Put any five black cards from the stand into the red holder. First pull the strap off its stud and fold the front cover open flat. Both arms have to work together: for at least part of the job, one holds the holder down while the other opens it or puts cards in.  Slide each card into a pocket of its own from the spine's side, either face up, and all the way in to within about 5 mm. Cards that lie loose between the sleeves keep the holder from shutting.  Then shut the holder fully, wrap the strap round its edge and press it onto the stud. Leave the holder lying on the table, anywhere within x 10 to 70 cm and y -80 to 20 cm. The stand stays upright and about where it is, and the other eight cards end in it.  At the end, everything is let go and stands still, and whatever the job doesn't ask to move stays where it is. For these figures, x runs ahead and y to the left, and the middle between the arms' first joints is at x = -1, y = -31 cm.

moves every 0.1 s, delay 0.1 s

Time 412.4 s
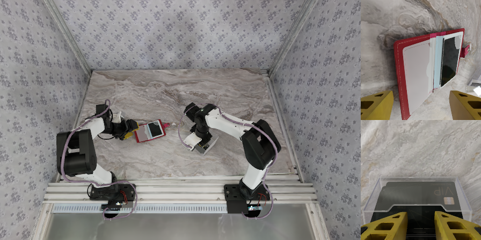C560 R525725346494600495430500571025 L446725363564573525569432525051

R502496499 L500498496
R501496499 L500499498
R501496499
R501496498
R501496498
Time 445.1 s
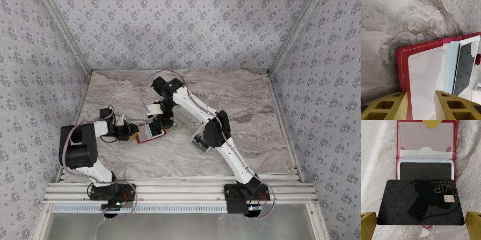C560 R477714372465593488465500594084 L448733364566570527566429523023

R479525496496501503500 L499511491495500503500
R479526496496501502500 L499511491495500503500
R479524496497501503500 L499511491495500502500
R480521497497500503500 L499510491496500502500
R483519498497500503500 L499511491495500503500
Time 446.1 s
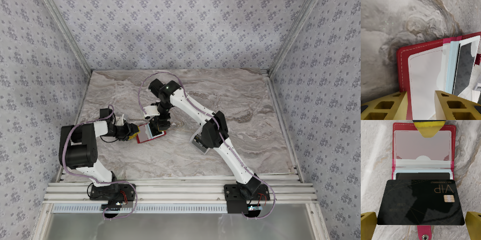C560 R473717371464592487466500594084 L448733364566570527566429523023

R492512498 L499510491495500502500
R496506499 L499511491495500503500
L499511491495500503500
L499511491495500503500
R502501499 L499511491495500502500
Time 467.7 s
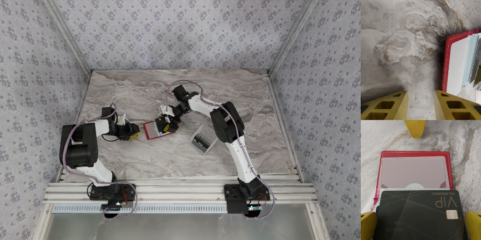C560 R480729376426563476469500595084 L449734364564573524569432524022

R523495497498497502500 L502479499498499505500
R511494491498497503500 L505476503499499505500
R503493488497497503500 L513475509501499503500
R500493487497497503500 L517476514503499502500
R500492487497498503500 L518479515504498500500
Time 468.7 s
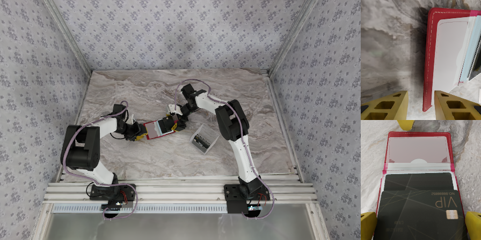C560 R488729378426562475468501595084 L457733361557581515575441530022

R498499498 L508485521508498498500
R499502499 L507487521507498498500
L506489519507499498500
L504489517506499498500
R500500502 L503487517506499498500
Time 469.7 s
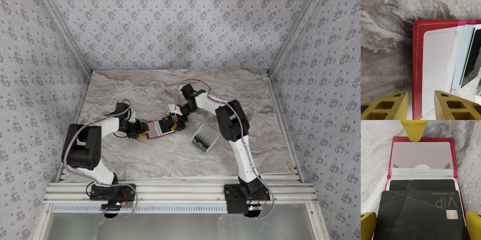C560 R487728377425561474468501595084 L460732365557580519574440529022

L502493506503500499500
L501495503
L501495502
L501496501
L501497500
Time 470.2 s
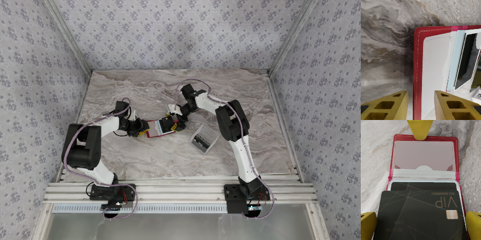C560 R487728377425561474468501595084 L460731367557579521574439528022

L501497500
L501497500
L501497500
L501497500
L501498500
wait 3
L499496500500503499500
L497493501500505499500
L497490501499505500500
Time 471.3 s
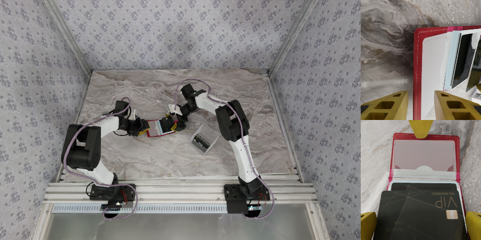C560 R487728377425561474468501595084 L460729368558578521574438526022

L497492497498504501500
L498498495497503501500
L500502494496502501500
L500503494496501501500
L501506495496501501500
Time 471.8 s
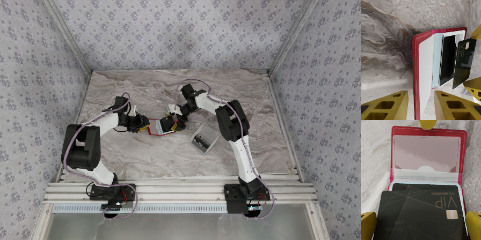C560 R487728377425561474468501595084 L461725370560577521574437522022

L501509496496501502500
L501512496496501502500
L500515496496500502500
L498515496496500502500
L498515496496499502500
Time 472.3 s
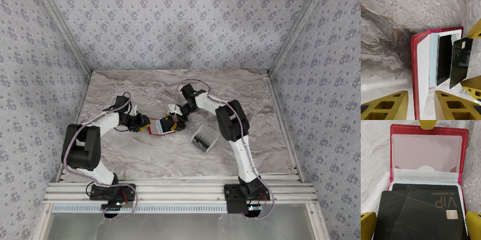C560 R487728377425561474468501595084 L462724370560577521574436521022

L498516496496499502500
L497516496495499502500
L497516495495499502500
L496516495495500502500
L496514495496500502500
L497510496497500502500
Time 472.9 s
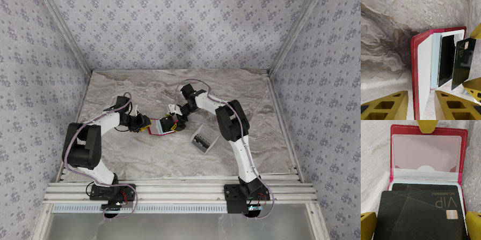C560 R487728377426562474468501595084 L463726370560578519574437523022

L497507497
L497505497
L497504497
L498503497
L499503497
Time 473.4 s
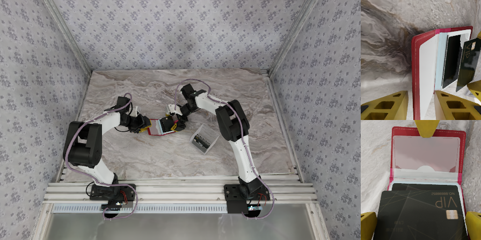C560 R487728377426562474468501595084 L462727370559578519575438524022

L500502497
L500501498
hold
hold
hold
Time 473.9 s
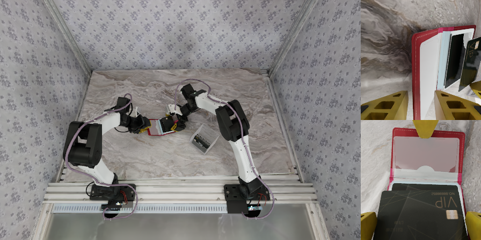C560 R487728377426562474468501595084 L462728369559579518575438524022

L497503499
L494505499500502500500
L490505497
L485502496
L486495494
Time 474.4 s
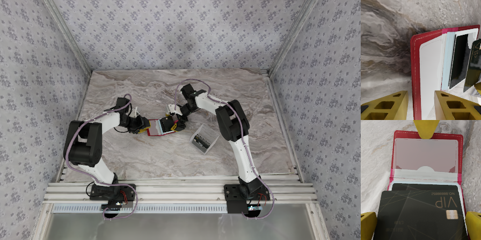C560 R487728377426562474468501595084 L460729369558579518576439522022

L489490492
L498484494499501498500
L505478497499501497500
L512477502501501497500
L515477507503501497500
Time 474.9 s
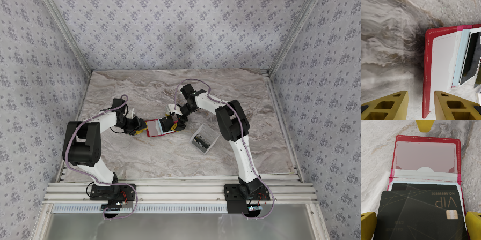C560 R487728377425561474468501595084 L456730367557581515577441524022

L516479510504500497500
L513480510503499497500
L510483511503498497500
L509486512503497497500
L509489511503498497500
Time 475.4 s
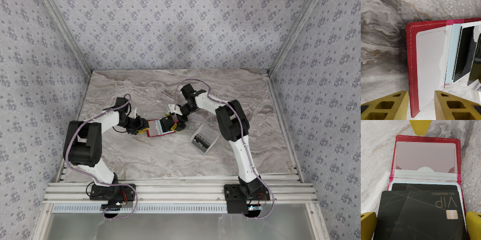C560 R487728377425561474468501595084 L460729367558581514577441523022

L508491512504498497500
L506494512504498498500
L505494511503498498500
L504495509502498498500
L504495507502498498500
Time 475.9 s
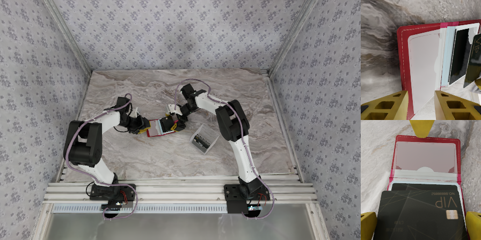C560 R487728377425561474468501595084 L461728368558580515577440522022

L504495507502498498500
L503495507502498498500
L503495506
L503496505
L503496503
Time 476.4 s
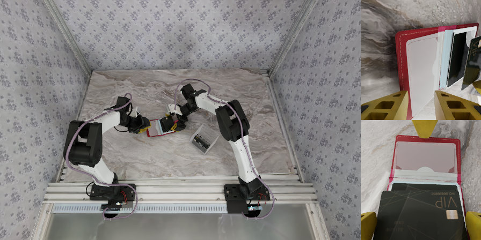C560 R487728377425561474468501595084 L461728369558579517576439522022

L502496502
L501497502
L501497501
L501497501
L501497501
L501497501
L501498501
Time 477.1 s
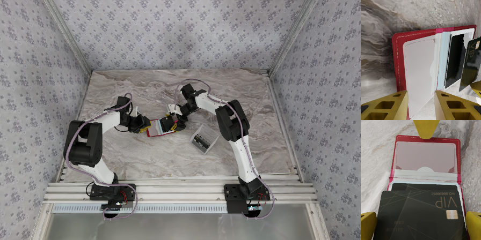C560 R487728377425561474468501595084 L462728370559579517576439523022

L500498501
L500498501
L500498501
L500498501
L500498501
L500498501
L500498501
L500498501
L500502501
L499506501500501500500
L500509501
L500511500
L500514499
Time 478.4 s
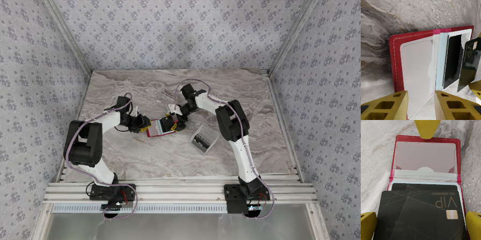C560 R487728377425562474468501595084 L462727370560578518575438522022

L499517498
L498520496
L498522494497501501500
L498520493497501501500
L498521491497501501500
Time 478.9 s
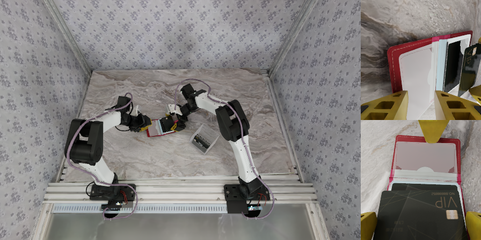C560 R487728377425562474468501595084 L463729372560578520575437520022

L497523489496501501500
L497524489495501501500
L498524489495501501500
L498521489496502501500
L498518488496501501500
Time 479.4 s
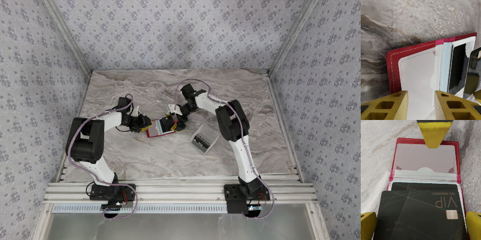C560 R487728377425562474468501595084 L463731372560578520575437520022

L498517488496501501500
L498517488496501501500
L498517488495501501500
L498515490496501501500
L499510492497501501500
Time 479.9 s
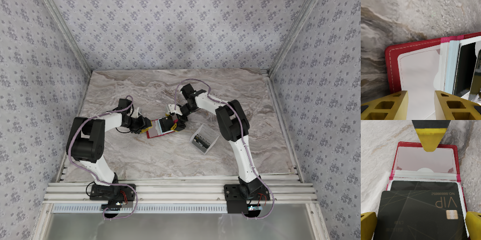C560 R487728377425562474468501595084 L463733372561577519574436520022

L497510492497501502500
L497510492496500502500
L497510493496500502500
L497510493496500502500
L496510493496500503500
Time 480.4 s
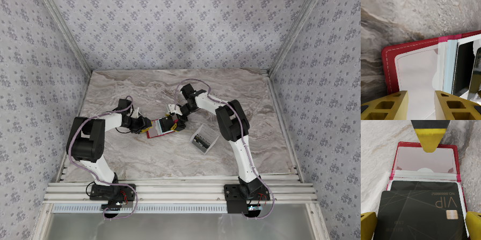C560 R487728377425562474468501595084 L463733372562576519574435519022

L496510493496499503500
L495510493496499504500
L495510494496499504500
L495510493496499504500
R498503501500503499500 L495510493496499504500
R496505502500506498500 L495510493496499504500
R497505501500506498500 L495510493496499504500
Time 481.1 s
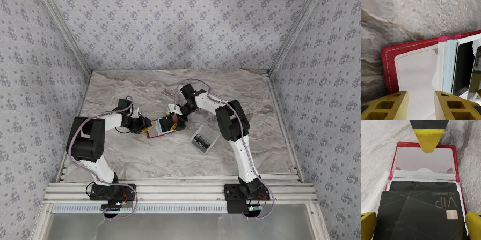C560 R487728377425562475469500595084 L463733372562576519574435519022

R496507497499505498500 L495510493496499504500
R495506495499503498500 L495510493496499504500
R495504494 L495510493496499504500
R496505494 L495510494496499504500
R498505494 L495510493496499504500
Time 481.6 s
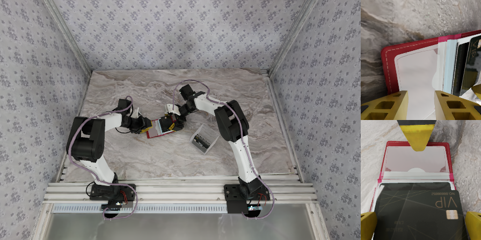C560 R485730379425562479473500596084 L463733372562576519574435519022

R500505493 L495510493496499504500
R501505493 L495510493496499504500
R501505492 L495510493496499504500
R501505492 L495510493496499504500
R501505492 L495510493496499504500
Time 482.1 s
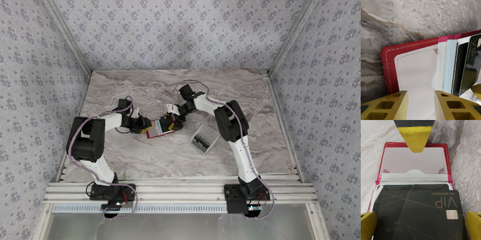C560 R485730378425562480474500597084 L463733372562576519574435519022

R501503494 L495510493496499504500
R501502495 L495510493496499504500
R501502496 L495510493495499504500
R501502497 L495510493496499504500
R501502498 L495510494496499504500
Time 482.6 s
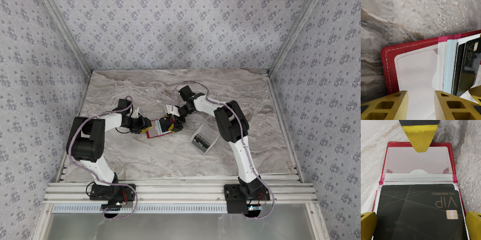C560 R485730377425563479474501597084 L463733372562576519574435518022

R501502499 L495509494496499504500
R501502499 L495510493496499504500
R501502499 L495510494496499504500
R501502500 L495510494496499504500
L495510493496499504500
L495510493496499504500
L495510493495499504500
L495510493495499504500
L495510494496499504500
L495509494496499504500
R503501501501500500500 L495509494496499504500
R506501502 L495509494496499504500
R506501501 L495509495496499504500
R505501501 L495509495496499503500
R504501500501499500514 L495509495496499504500
R504501501501499500505 L495509494496499504500
R505501501 L496509494496499504500
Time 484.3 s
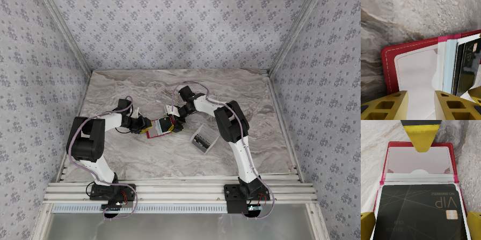C560 R485730377425563479474500596089 L463733372562576519574435518022

R504501501 L495509495496499504500
R503501500 L495509495496499504500
R503501500 L495509495496499504500
R506500501499499504500 L495509495496499504500
R509499501498499508500 L495509495496499504500
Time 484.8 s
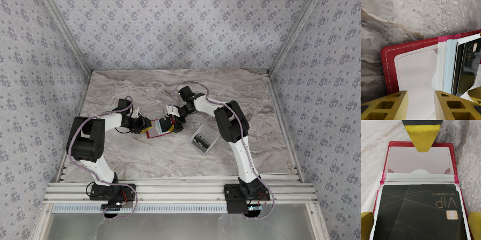C560 R485730377425562479473500596090 L463733372562576519574435518022

R508499502498500507500 L495509495496499504500
R507499503498500508500 L495509495496499504500
R505498504497500509500 L495509495496499504500
R507498504496501511500 L495509495496498504500
R506498504496501511500 L495509495496498504500
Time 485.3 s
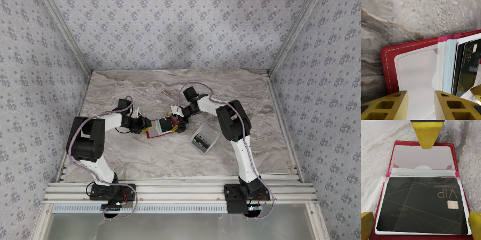C560 R489731377420556477472500596090 L463733372562576519574435518022

R503497503496500511500 L495509495496498504500
R498495503498499509500 L495509494496499504500
R493493502499499508500 L495509494496499504500
R492494501499498507500 L495509494496498504500
R493495501499499507500 L495509494496498504500
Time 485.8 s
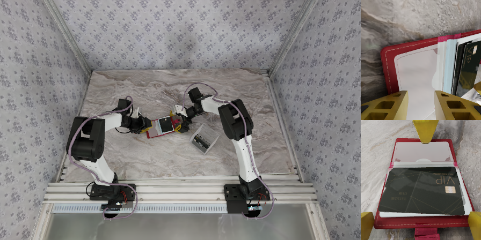C560 R492731378418552477474501596090 L463733372562576519573435518022

R493495501499499507500 L495509494496499504500
R494497501499499505500 L495510493495499504500
R496500501499499503500 L495509493495499504500
R497502500 L495509494496499504500
R498503501 L495509495496498504500
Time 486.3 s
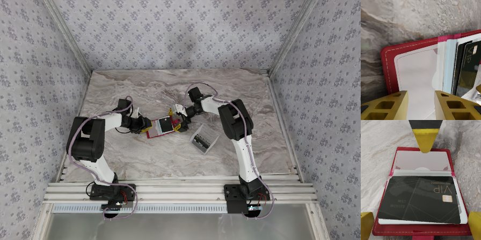C560 R490729378415547476472499596090 L463733372562576519573435518022

R498502501 L495509495496498504500
R499500502 L495509495496498504500
R499499503 L495509494496499504500
R499498503 L495509494496499504500
R499499502 L495509494496499504500
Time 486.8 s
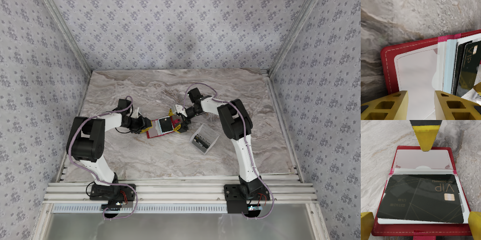C560 R490730378415547475472500596090 L463733372562576519573435518022

L495509494496498504500
L495509494496498504500
L495509494496499504500
R500500499499504500500 L495509493495499503500
R500500497499507501500 L495509493495499504500
R500501496499507502500 L495509494496498504500
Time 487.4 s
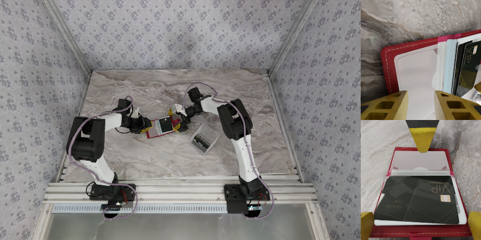C560 R490730378414546476474501597090 L463733372563576519573435518022

R500499496501505502500 L496509494496499504500
R498498497502502501500 L495509495496498504500
R498498496 L495509494496498504500
R498498496503501499500 L495509494496498504500
R499498495503501499500 L495509494495498504500
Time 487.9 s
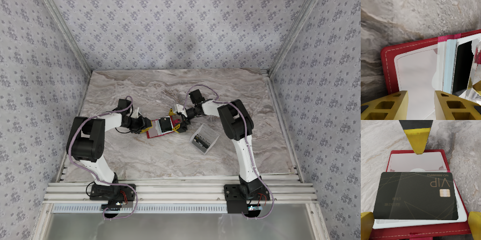C560 R490730379412542480478502598089 L463733372563576519573435518022

R499498495503500499500 L495509493495499504500
R500498495503500498500 L495509493495499504500
R500498495503500498500 L496509494496498503500
R500498495503500498500 L495509494496498504500
R500498496 L495509494496498504500
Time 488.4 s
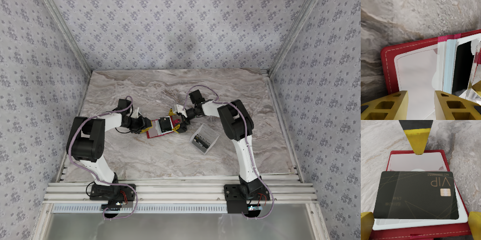C560 R490731378412542480479502598089 L463733372563576519573435518022

R500497499 L495510494495498504500
R500497500 L495509493495498504500
R500497500 L495510493495498504500
R500497500 L495509494496498504500
R500497500 L495509494496498504500
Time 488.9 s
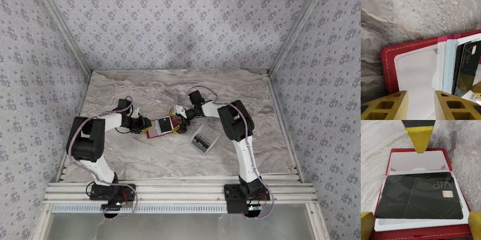C560 R489731377412544481479500598089 L463733372563576519573435518022

R500497500 L495509493495499504500
R500497500 L495509493495499503500
R501498500 L495509494495498503500
R501498500 L495509495496498504500
R500498501 L496509494496499504500
L495509494496499504500
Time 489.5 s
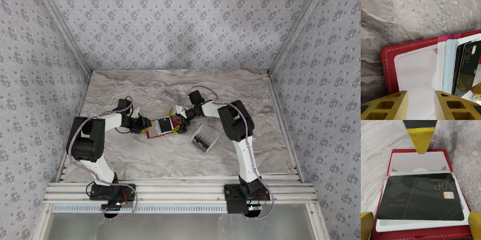C560 R489731377413545481479500598089 L463733372563576519573435518022

L495509494496498504500
L495509494496498504500
R499499500 L495509494496498504500
R498499500 L495510494495498504500
R497499500 L495510493495498504500
R497499500 L495510493495498504500
R497499500 L495509494495498504500
R497499500 L495509494495498504500
R497499500 L495509494496498504500
R497499500 L496509494496499503500
R498499501 L496509494496499503500
R498499501 L495509494495498504500
R498499501 L495510494495498504500
L495510494496498504500
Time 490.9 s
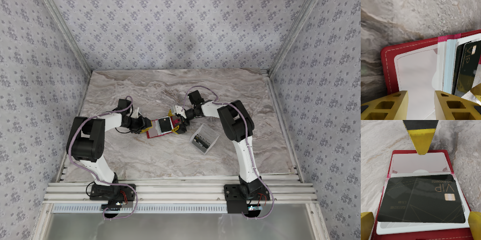C560 R489730377413544481479501598089 L463733372563576519573435518022

L495509494496498504500
L495510494495498504500
L495510493495498504500
L495509493495498504500
L495509494495498504500
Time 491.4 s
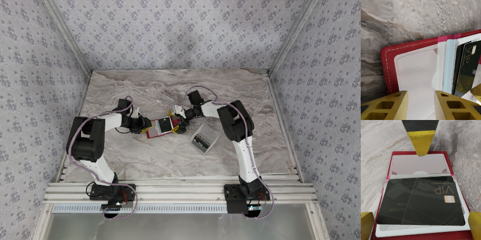C560 R488730377412544481479500598089 L463733372563576519573435518022

R501500501500500500495 L495509494495498504500
R501500501500500500495 L495509494496498503500
R501500501500500500495 L496509494496499503500
R501500501500500500495 L496509494496499504500
R501500501500500500495 L495510493495498504500
L495510494496498504500
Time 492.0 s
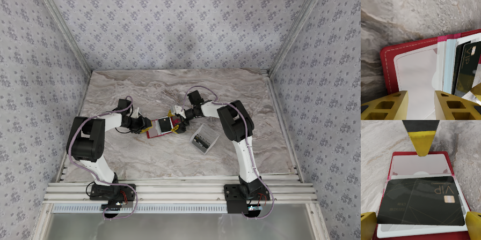C560 R488730377412544480479501598084 L463733372563576519573435518022

R500500501500500500508 L495509494496498504500
L495510493495498504500
L495510493495498504500
L495509493495498504500
L495509493495498504500
L495509494495498504500
L495509494496498504500
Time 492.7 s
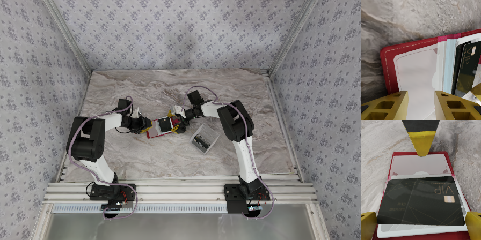C560 R488730377412544480479501598084 L463733372563576519573435518022

L495509494496498504500
L495509494496498504500
L495509493495498504500
R501502500 L495509493495498504500
R501503499 L495509493495498504500
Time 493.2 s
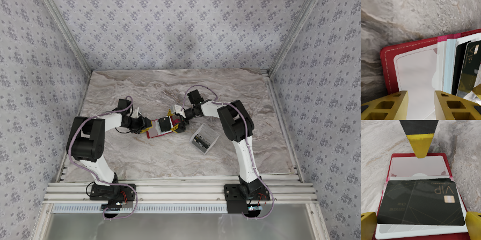C560 R488729377412544481478500598084 L463733372563576519573435518022

R501503498 L495509494496498504500
R501503498 L495509494496498504500
R501503498 L495509494496498504500
R503503499 L495509493495499504500
R504504499 L495509493495499504500
R505504499 L496509493495498504500
R506504499 L495509494496498504500
R507504500 L495509494496498504500
R508504500 L495509494496498504500
R507504499 L495509494495498504500
